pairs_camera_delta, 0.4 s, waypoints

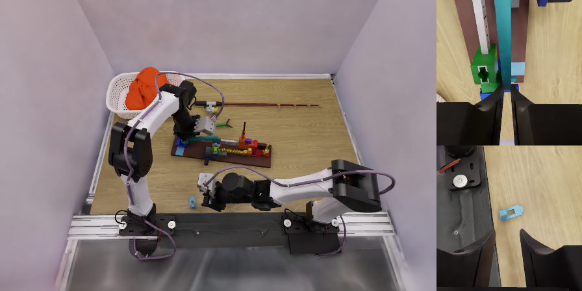R -51 193 863, -87 13 48, 14 -86 48, 32. L -131 -33 968, 25 54 80, -15 84 -52, 10. Camera 938, 1 -49 -87

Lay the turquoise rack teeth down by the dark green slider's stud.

R: position x=+0 y=+0 z=+0 rotation rx=+0.0 ry=-0.1 rz=+0.0 grip=+1 | L: position x=-2 y=+1 z=+1 rotation rx=+0.9 ry=-3.6 rz=+1.9 grip=-10
